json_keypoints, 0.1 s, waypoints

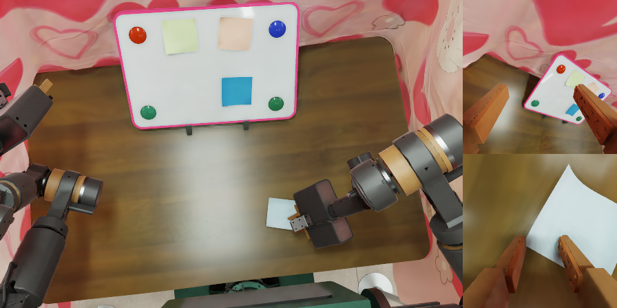R 201 -136 17, -13 48 -87, 96 27 0, 26. L 480 346 372, 73 -19 -65, 21 -84 49, 53. Camera 199 24 1132, 17 -2 -98, -11 -99 0
{"right": {"points": [216.6, -194.3, 120.7, 178.9, -142.5, 16.6, 223.1, -130.2, 16.9]}, "left": {"points": [392.3, 369.2, 449.9, 488.0, 315.3, 389.6, 472.6, 376.7, 353.9]}}

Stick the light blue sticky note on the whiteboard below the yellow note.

{"right": {"points": [216.8, -194.4, 130.7, 179.2, -142.6, 26.6, 223.6, -130.3, 26.9]}, "left": {"points": [391.8, 368.9, 449.9, 487.6, 315.2, 389.6, 472.4, 376.0, 354.3]}}
